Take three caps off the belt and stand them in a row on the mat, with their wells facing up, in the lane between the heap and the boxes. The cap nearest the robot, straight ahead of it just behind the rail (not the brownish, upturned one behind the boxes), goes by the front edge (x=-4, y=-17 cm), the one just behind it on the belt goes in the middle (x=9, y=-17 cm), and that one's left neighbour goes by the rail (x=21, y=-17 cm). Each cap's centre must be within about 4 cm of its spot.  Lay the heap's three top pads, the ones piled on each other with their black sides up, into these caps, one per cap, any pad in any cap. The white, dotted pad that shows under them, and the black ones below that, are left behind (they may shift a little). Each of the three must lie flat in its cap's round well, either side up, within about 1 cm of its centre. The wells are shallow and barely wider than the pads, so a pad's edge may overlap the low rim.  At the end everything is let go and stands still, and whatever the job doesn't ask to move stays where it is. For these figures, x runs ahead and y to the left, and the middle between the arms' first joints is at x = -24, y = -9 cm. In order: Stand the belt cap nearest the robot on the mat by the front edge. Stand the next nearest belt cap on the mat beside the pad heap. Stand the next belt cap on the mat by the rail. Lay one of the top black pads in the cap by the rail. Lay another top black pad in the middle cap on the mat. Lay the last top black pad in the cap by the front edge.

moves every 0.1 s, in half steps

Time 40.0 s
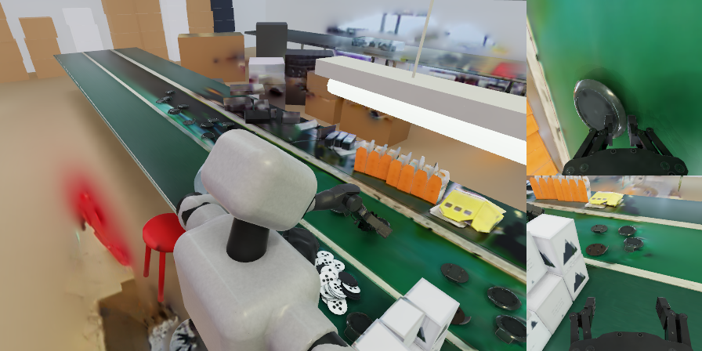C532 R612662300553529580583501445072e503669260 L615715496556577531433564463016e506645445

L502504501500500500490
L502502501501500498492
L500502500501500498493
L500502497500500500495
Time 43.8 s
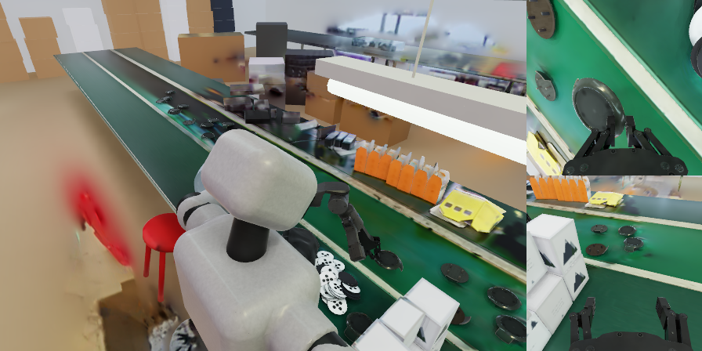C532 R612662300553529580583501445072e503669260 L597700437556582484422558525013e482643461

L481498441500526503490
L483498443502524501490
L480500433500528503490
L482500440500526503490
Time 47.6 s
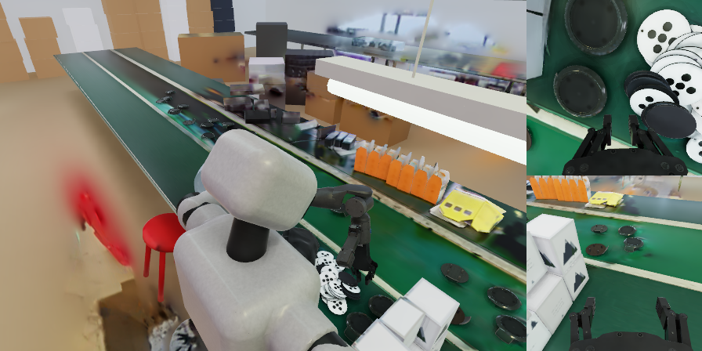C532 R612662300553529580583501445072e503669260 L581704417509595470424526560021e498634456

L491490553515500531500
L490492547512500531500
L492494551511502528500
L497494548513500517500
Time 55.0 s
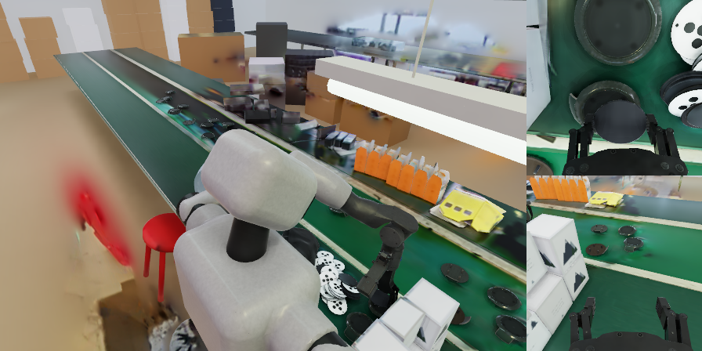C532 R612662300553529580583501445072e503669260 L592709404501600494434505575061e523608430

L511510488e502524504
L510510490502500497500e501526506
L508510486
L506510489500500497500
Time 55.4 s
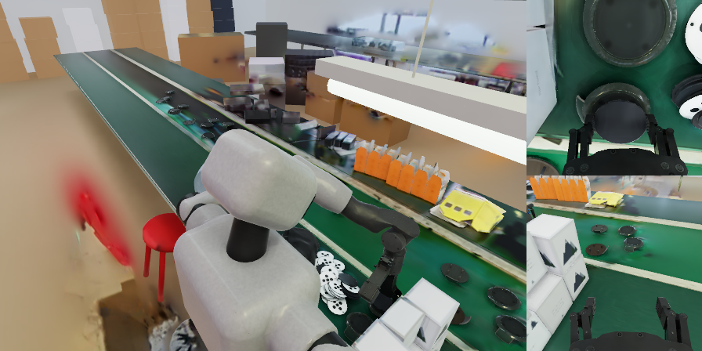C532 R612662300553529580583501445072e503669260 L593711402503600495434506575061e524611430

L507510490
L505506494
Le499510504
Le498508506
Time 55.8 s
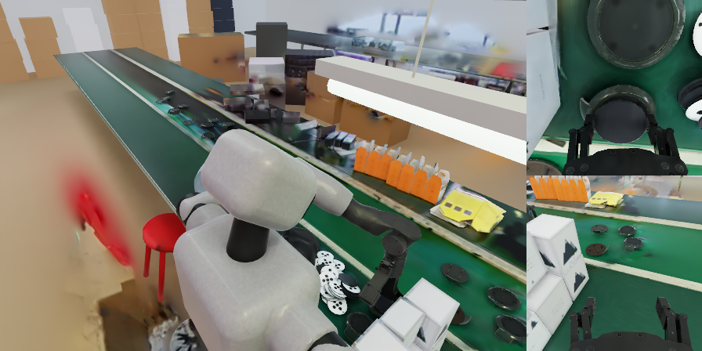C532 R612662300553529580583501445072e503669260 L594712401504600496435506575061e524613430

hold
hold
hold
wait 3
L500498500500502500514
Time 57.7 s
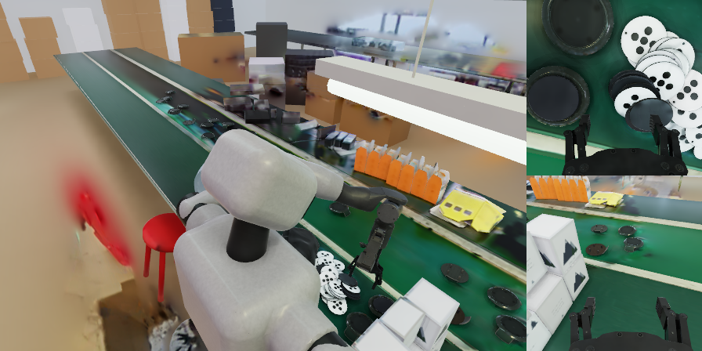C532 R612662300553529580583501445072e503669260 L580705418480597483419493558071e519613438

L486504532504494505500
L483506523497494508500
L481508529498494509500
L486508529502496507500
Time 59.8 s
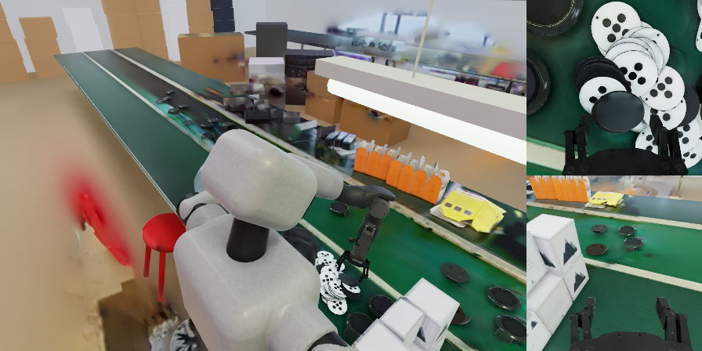C532 R612662300553529580583501445072e503669260 L573710427473593477414487550071e521612435

L494514495496500502500
L494514498e494520511
L495514496e492520514
L496512492
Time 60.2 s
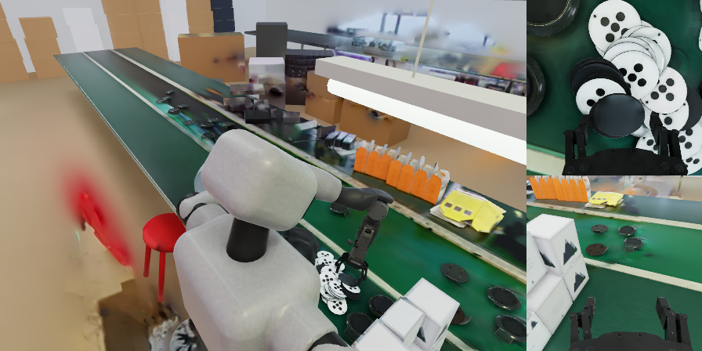C532 R612662300553529580583501445072e503669260 L572712427472593476415487550071e520615436

L496510492
L496508495
L496508495
L497506498e493510510
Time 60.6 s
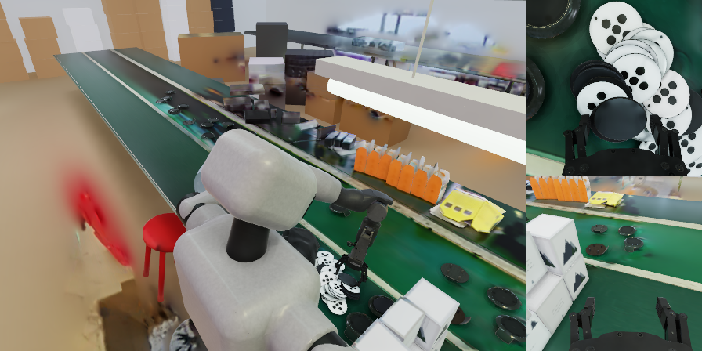C532 R612662300553529580583501445072e503669260 L572713427472593476415487551071e520616437

L497504498e493510510
L499502494
L498502496
L497502498
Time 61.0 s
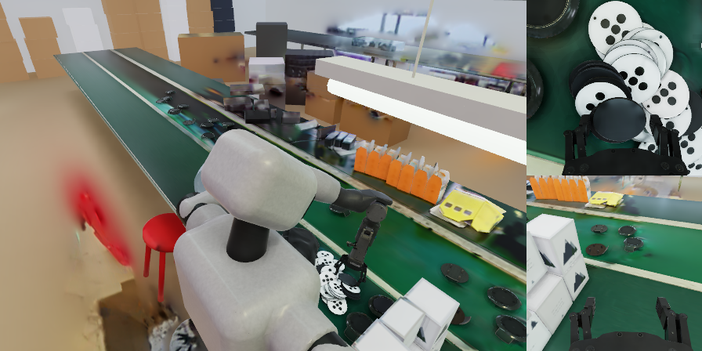C532 R612662300553529580583501445072e503669260 L571714427472593475414487550071e520617437

hold
hold
hold
L500500500500500500483
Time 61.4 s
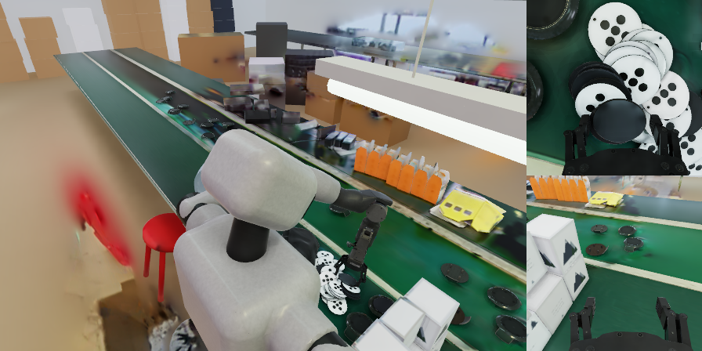C532 R612662300553529580583501445072e503669260 L571714426472593475415487550068e520617437

L500498500500500500483
L500498500500500500489
L500500500500500500494
L503494502500500500494
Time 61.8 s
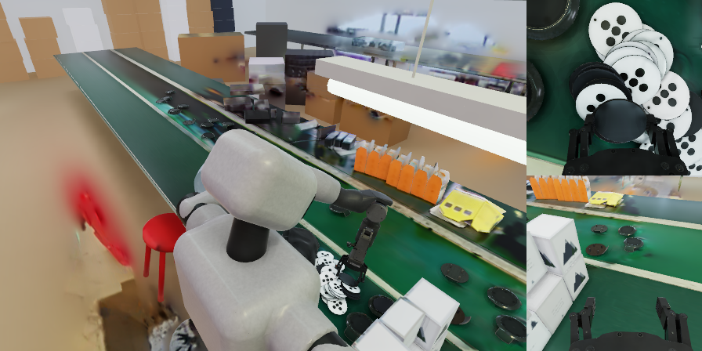C532 R612662300553529580583501445072e503669260 L571714426472593475414488550061e520616437

L505486504500500500494
L507468508503500500504
L507450510
L503466510
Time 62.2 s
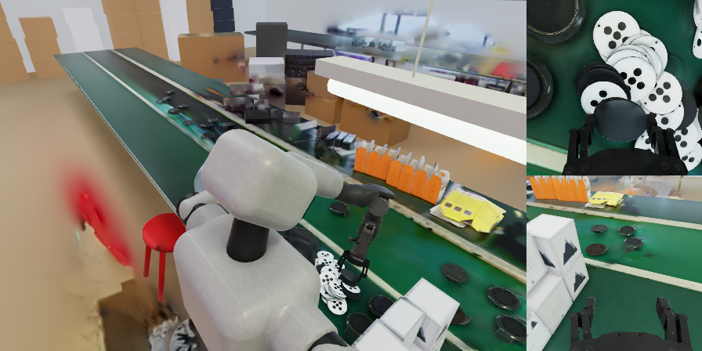C532 R612662300553529580583501445072e503669260 L572707426472593475414488550061e521611435

L500488510
hold
hold
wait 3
L501494478501506496500
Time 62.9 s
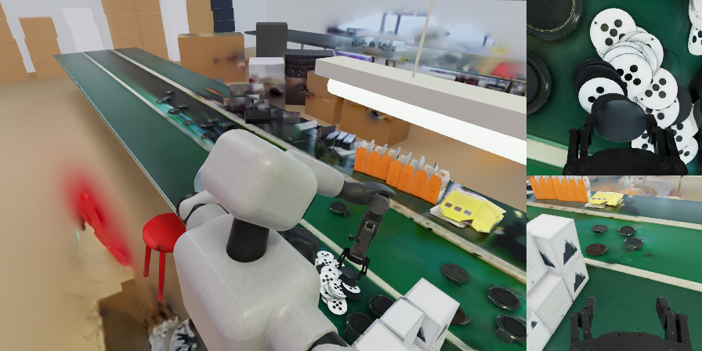C532 R612662300553529580583501445072e503669260 L572706426472593476415488551061e521608434

L501490458504510491500
L498490442508516489500
L497494433509518487500e487466508
L497496440506516489500e484486518
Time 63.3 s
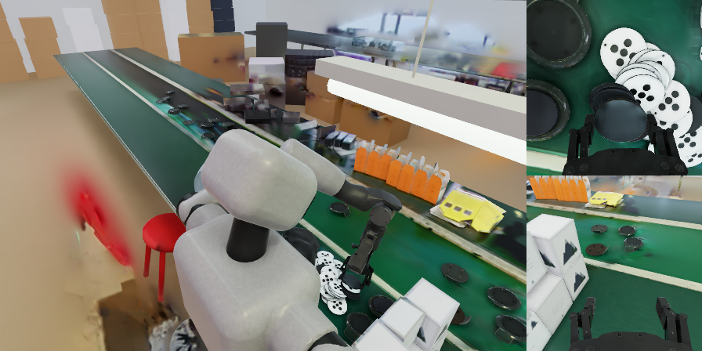C532 R612662300553529580583501445072e503669260 L572706416478596485420491559061e520600433

L502496427499514487500
L501500428505516486500
L497498436506516489500e498496503
L498500439507516488500e496510512
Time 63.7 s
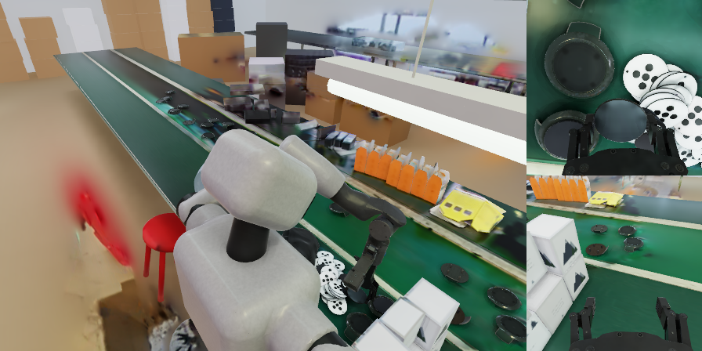C532 R612662300553529580583501445072e503669260 L573705403487599492426496567061e519598433

L498506429504514488500
L494506431503514490500
L497502463502510494500e502514504
L499508477502506497500e502528511
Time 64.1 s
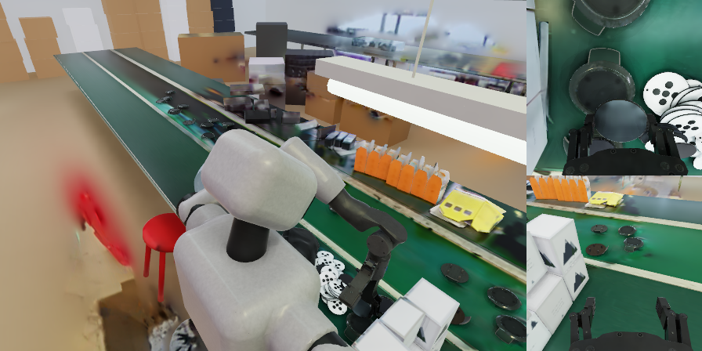C532 R612662300553529580583501445072e503669260 L573706393493600495432498573061e520599432

L499518472
L494520471498502499500
L498516479500504497500
L497514483
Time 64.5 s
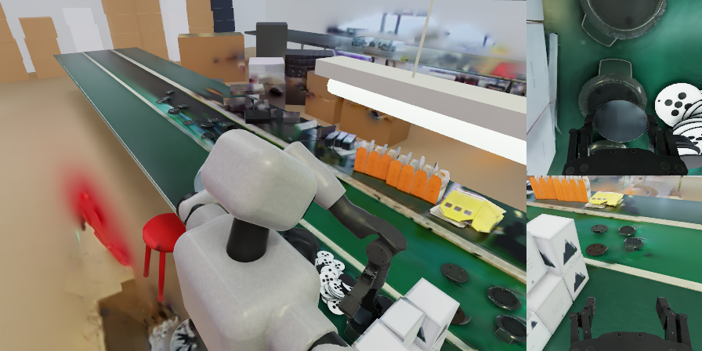C532 R612662300553529580583501445072e503669260 L573709389494600495433500574061e521602432

L498512486501502498500e502526507
L499512487e501530508
L496510482
L498510486500502500500
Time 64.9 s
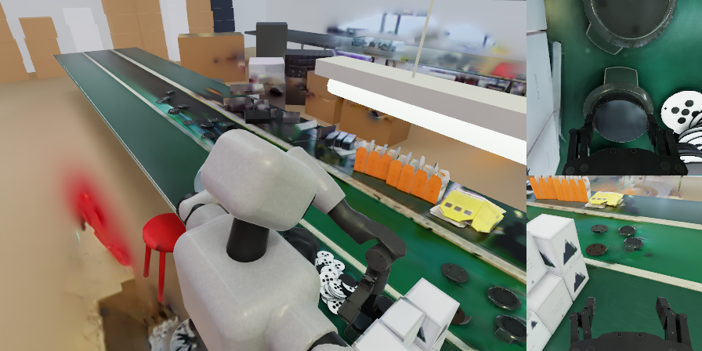C532 R612662300553529580583501445072e503669260 L573711387495600496434500575061e522606432

L500506490
L501504496
Le497512508
Le497512508
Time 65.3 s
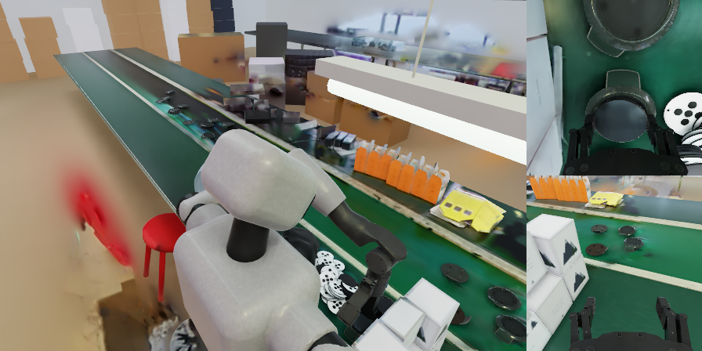C532 R612662300553529580583501445072e503669260 L573712386495600497435499576061e522607432

hold
hold
hold
L500500500500500500514
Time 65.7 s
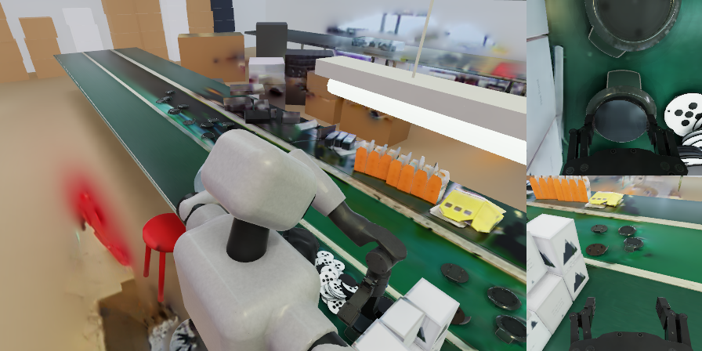C532 R612662300553529580583501445072e503669260 L573712386495600496435500576062e522607432

L500500500500500500512
L500490500500500500508
L500480500
L502468514499496504500
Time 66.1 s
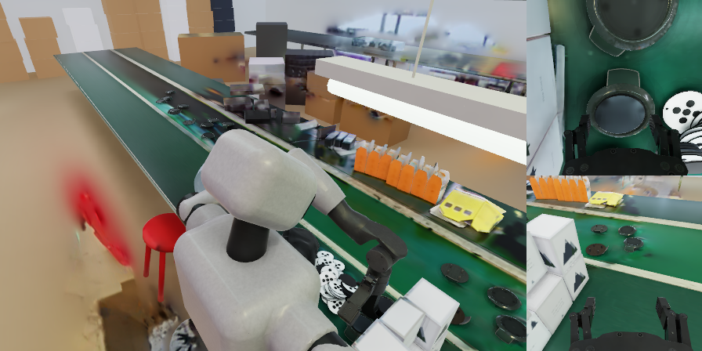C532 R612662300553529580583501445072e503669260 L572710386494600496434499575071e521606433

L503460527497490508500
L509470552497488508500e485496524
L509482566497488510500
L505490564497488510500
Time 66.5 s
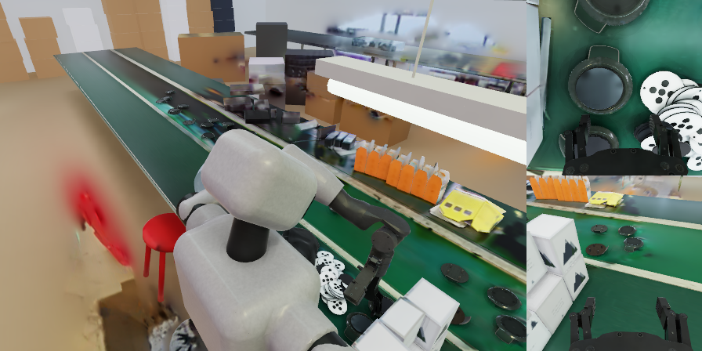C532 R612662300553529580583501445072e503669260 L573704396487599493429496570071e519606437

L505498564497488510500
L503502570497488510500
L504502565498488509500e499498502
L503502564497488510500e502498497
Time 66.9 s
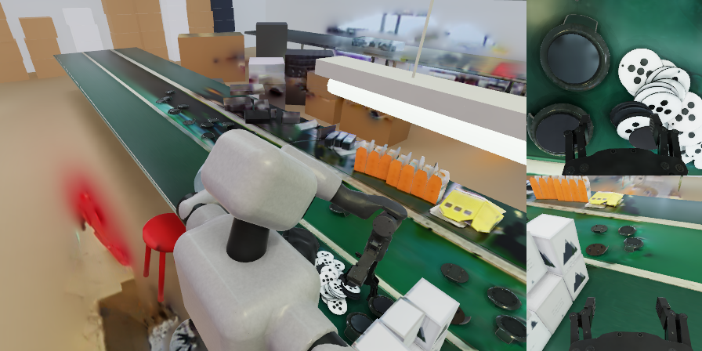C532 R612662300553529580583501445072e503669260 L574704409480597489423492564071e518608439

L506500569500490510500
L507502562498490509500
L502504534498494506500
L503512527499494504500e507504490
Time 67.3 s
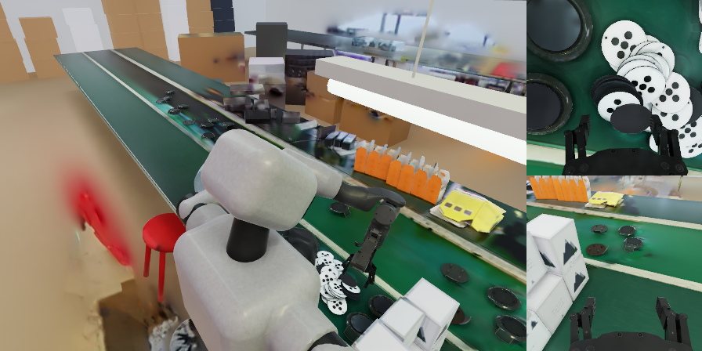C532 R612662300553529580583501445072e503669260 L575705419476596486420488559071e519610438

L501514526499496504500e509506487
L502514531502496504500
L501512523
L499510519500498503500
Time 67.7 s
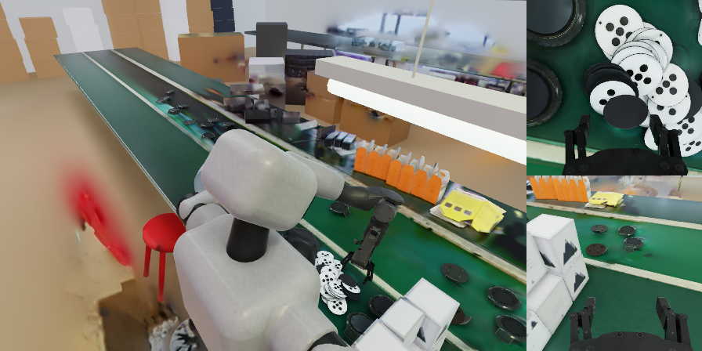C532 R612662300553529580583501445072e503669260 L575707424474595485419487557071e520611436

L499508514
L500508517500498503500
L499508514
L498508516502498504500
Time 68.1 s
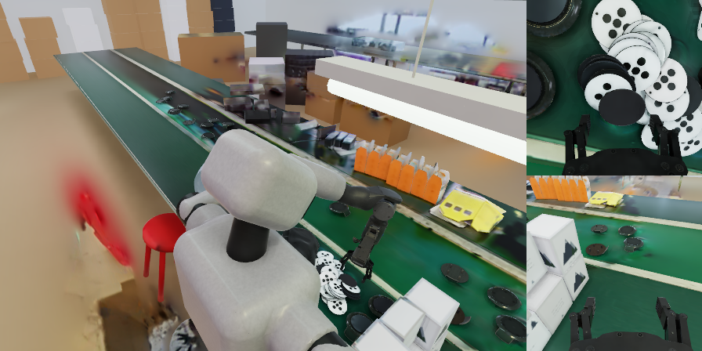C532 R612662300553529580583501445072e503669260 L575709427473595484418486555071e522612434

L498506509e513502479
L499504512
L502500504
hold
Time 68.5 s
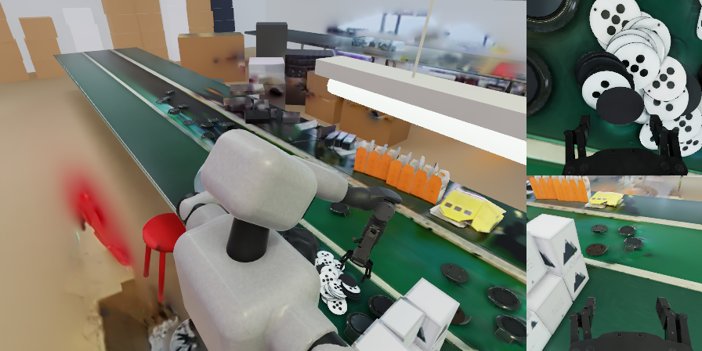C532 R612662300553529580583501445072e503669260 L575709428472595484418485555071e523612432

hold
hold
hold
L497506498
L496510499499500502500
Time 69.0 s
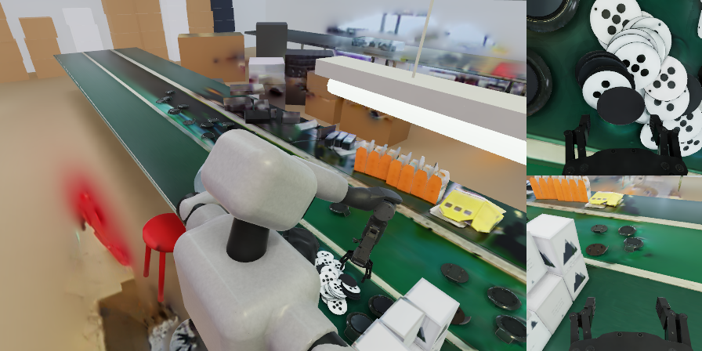C532 R612662300553529580583501445072e503669260 L575710428472595484418485555071e523612431

L494514498
L494514498497500500500
L495514496
L496514499
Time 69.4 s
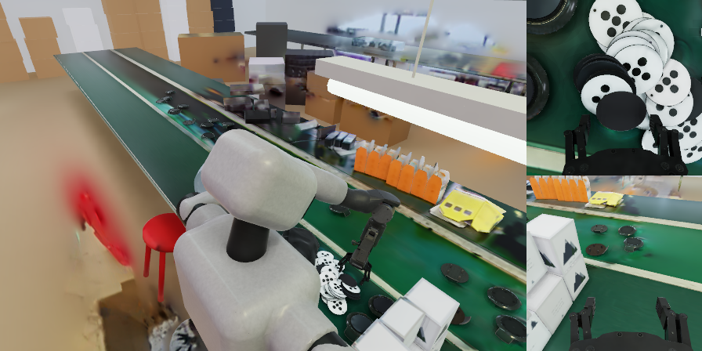C532 R612662300553529580583501445072e503669260 L574712427471594483418485555071e523614431

L494514498
L495514496
L495510496e493520512
L494510498e492522514
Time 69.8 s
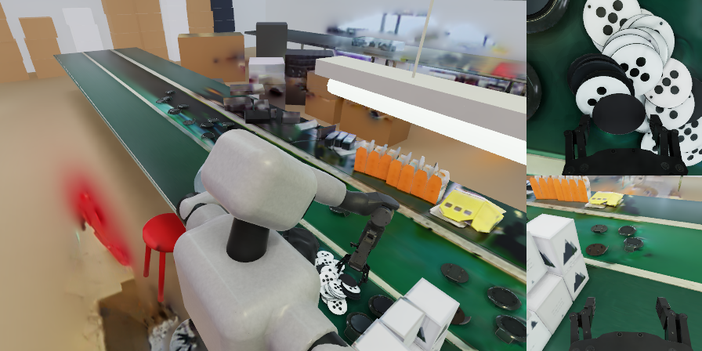C532 R612662300553529580583501445072e503669260 L573714428471594484418484555071e523616433

L498506489
L498506493
L500504497
hold
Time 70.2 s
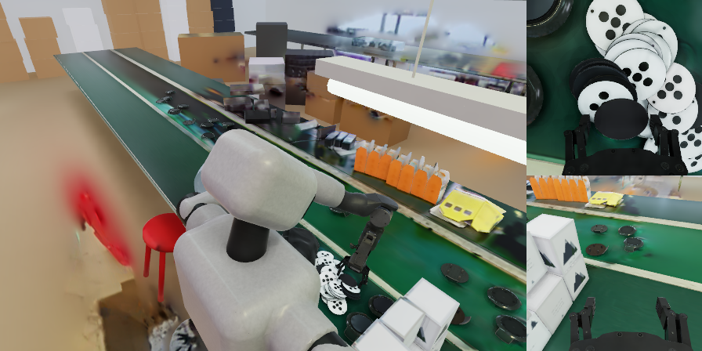C532 R612662300553529580583501445072e503669260 L573715427471594483418485555071e522617434

hold
hold
L500500500499500502483
L500500500499500502483
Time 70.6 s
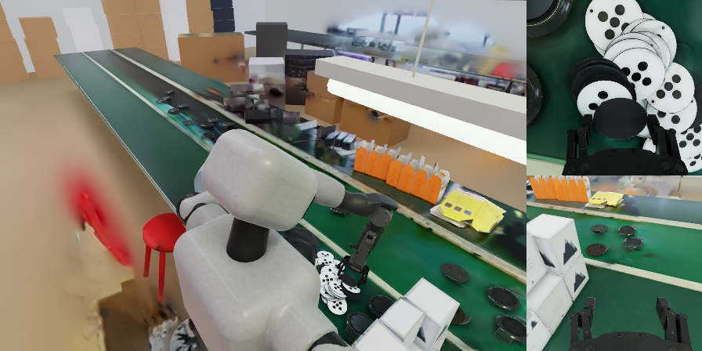C532 R612662300553529580583501445072e503669260 L573715427471594483418484555063e522617433

L501502498500500500489
L500502497500500500494
L500502497500500500494
L500502497500500500493
L503494500498500499504
L504488501
L507468500
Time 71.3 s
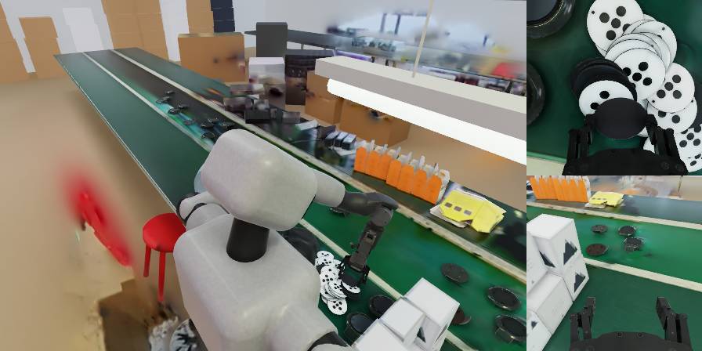C532 R612662300553529580583501445072e503669260 L573714426471594481418486555061e522616433

L506452505e508454479
L504466511
L501488513
L498498503
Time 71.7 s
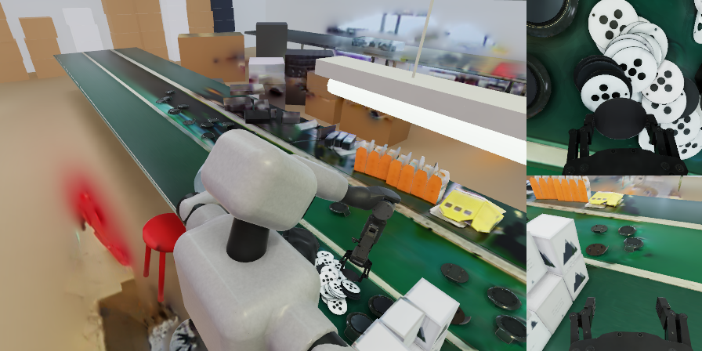C532 R612662300553529580583501445072e503669260 L574709427471594482418485555061e523611431

hold
L502496501
L502496501
hold
hold
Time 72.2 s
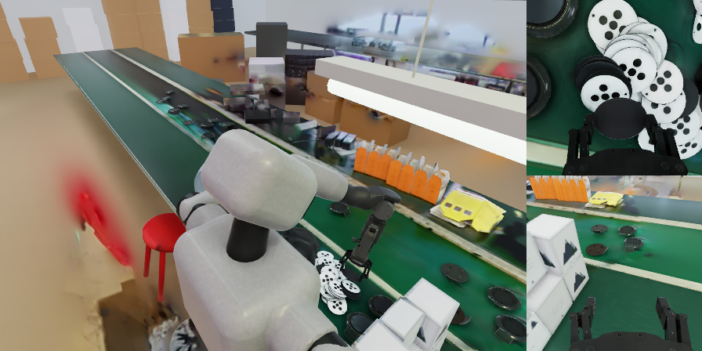C532 R612662300553529580583501445072e503669260 L574709427471594482418485555061e523609431

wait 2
L493490482504502495500
L484480464506506489500
L472478447506508489500
L468486439507508488500e468444526
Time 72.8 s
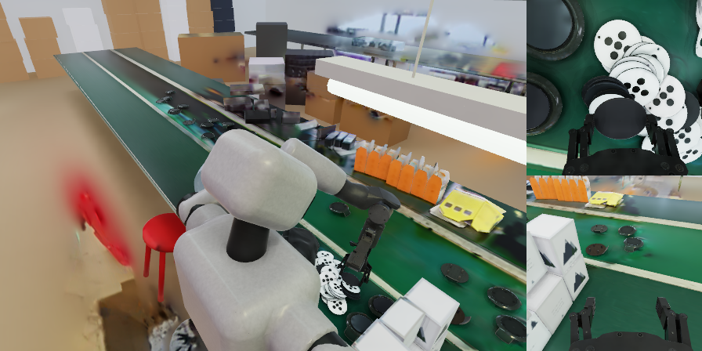C532 R612662300553529580583501445072e503669260 L571706420478597488419488557061e520598432

L468492439506508489500e468466533
L470492426501506488500
L469496430504508488500
L467498436504508491500e484492518
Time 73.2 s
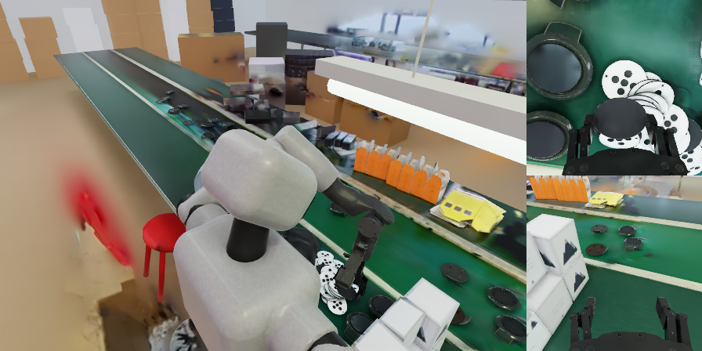C532 R612662300553529580583501445072e503669260 L565705407486599493421493561061e516591435

L470500436506508489500e485508527
L469502425501506488500
L466502428502508491500
L469500435506508489500e501508506
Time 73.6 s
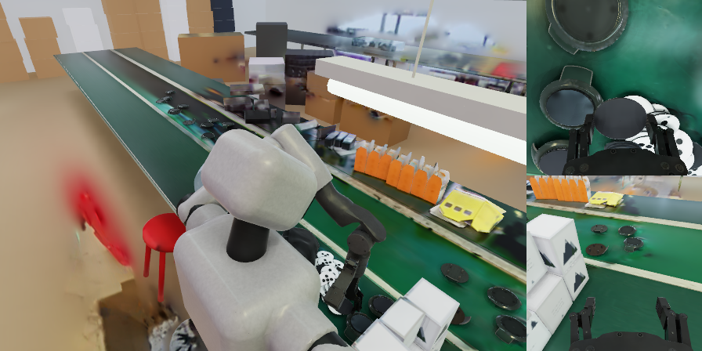C532 R612662300553529580583501445072e503669260 L560705395494600498423497564061e514591436

L470500433507508488500e502518507
L465502427502508491500
L468504432503508490500
L469504435503508490500
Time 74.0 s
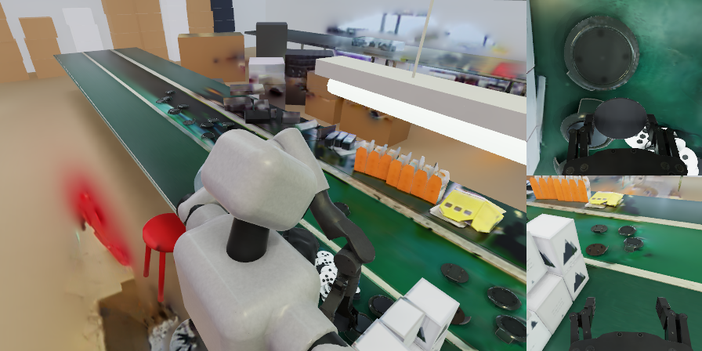C532 R612662300553529580583501445072e503669260 L554706382503600501425501567061e516593435

L472502440504508491500e517526490
L482502460502506494500e513534502
L480512463498504499500
L486518472501502496500
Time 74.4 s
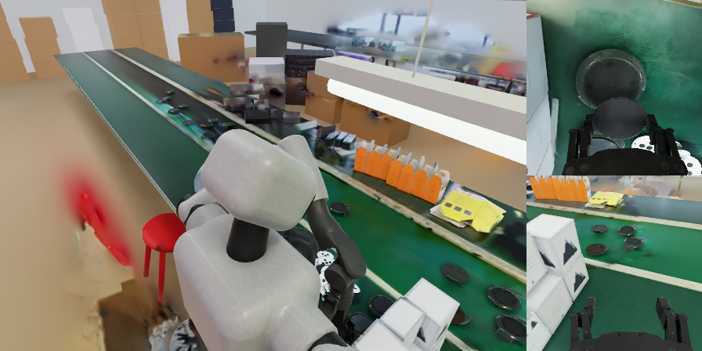C532 R612662300553529580583501445072e503669260 L551707374507600504428503569061e519597433

L487518471e514536495
L487516478501502498500e510540503
L487512478
L489510482498502499500
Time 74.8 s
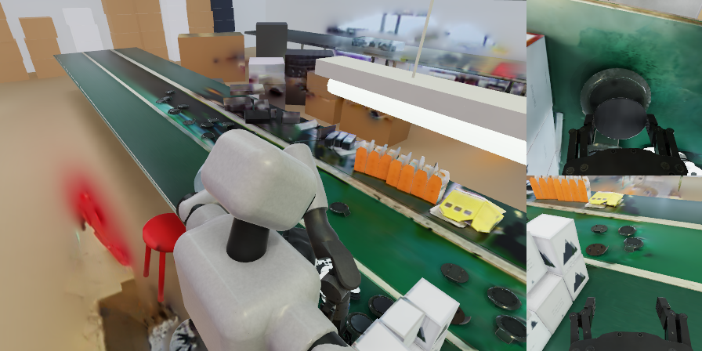C532 R612662300553529580583501445072e503669260 L549710371509599505428503570061e521602432

L492508484
L493510485501502498500e505534504
L493510485e505540506
L490508483
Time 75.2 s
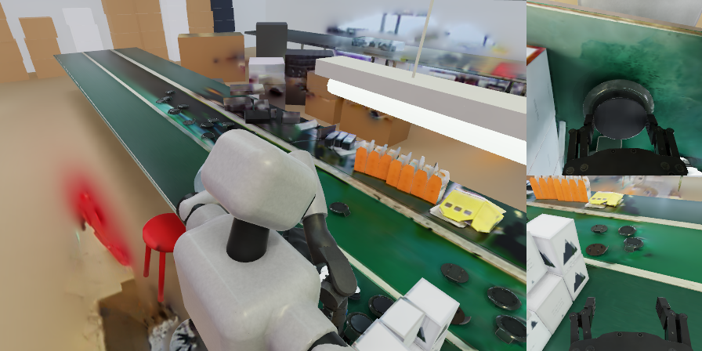C532 R612662300553529580583501445072e503669260 L548712368510599505429503571061e522607432

L496504492
L498502496
hold
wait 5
L501498498498502499514
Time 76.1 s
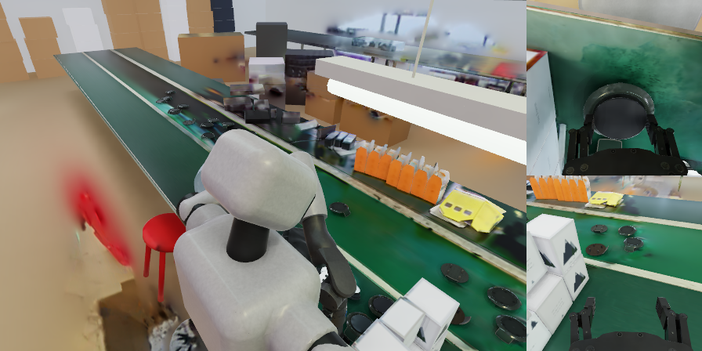C532 R612662300553529580583501445072e503669260 L548712368510599505429504570062e522608432

L501498498500502500511
L498490499500500500508
L500480500e496502509
L505462506499502502500e486490519
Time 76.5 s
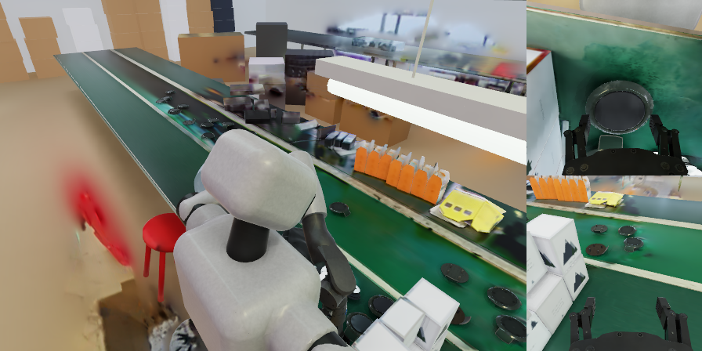C532 R612662300553529580583501445072e503669260 L547709367510599505430504571071e521607434

L510450507496502502500
L522428524494504501500
L528414540492506501500
L534412555492504501500
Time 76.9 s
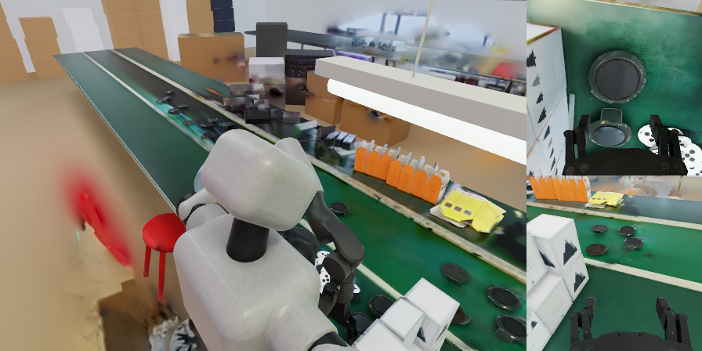C532 R612662300553529580583501445072e503669260 L551695373507600499433505574071e514600441

L532416561493504502500e444438539
L535416563493504502500e444434529
L539416568494504501500
L527450545
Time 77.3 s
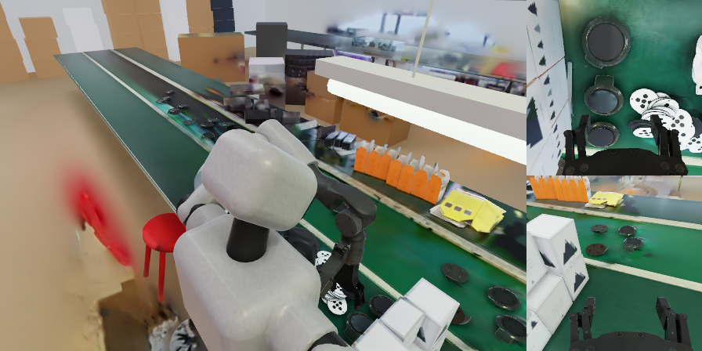C532 R612662300553529580583501445072e503669260 L556679384504600494435507576071e505591447

L514482515e489484502
Le497488498
hold
hold
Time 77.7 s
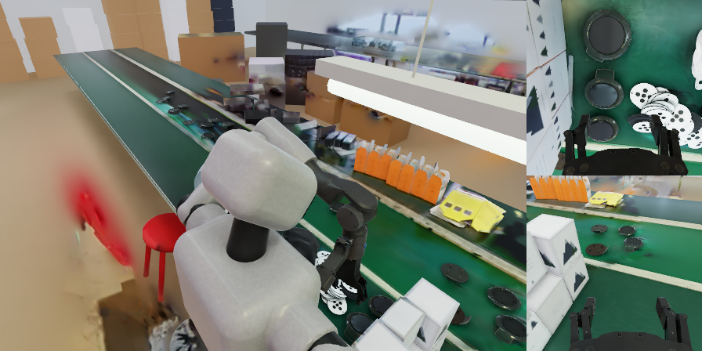C532 R612662300553529580583501445072e503669260 L557678385504600494435508575071e504589447

hold
hold
hold
hold
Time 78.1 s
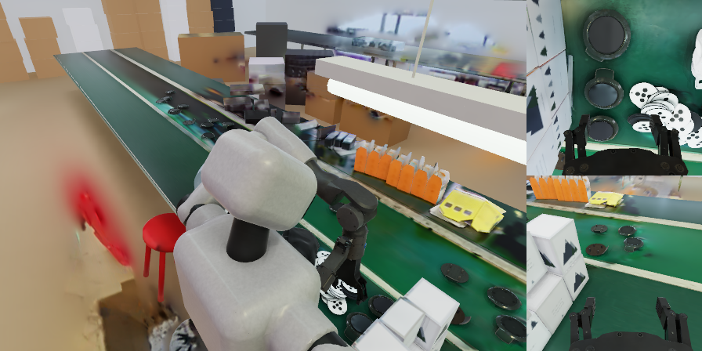C532 R612662300553529580583501445072e503669260 L557678385505600494435508576071e504589447

hold
hold
hold
hold
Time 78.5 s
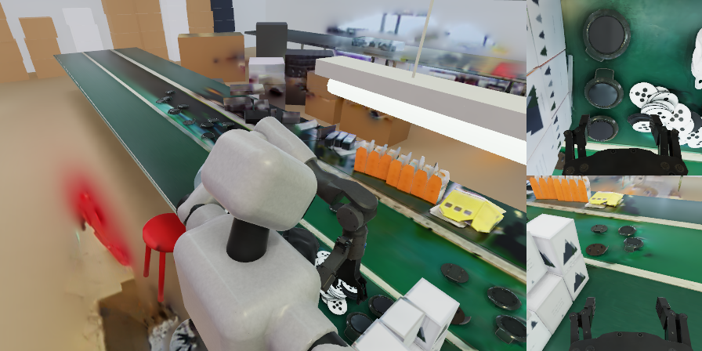C532 R612662300553529580583501445072e503669260 L557678385505600494435508576071e504589447

hold
hold
hold
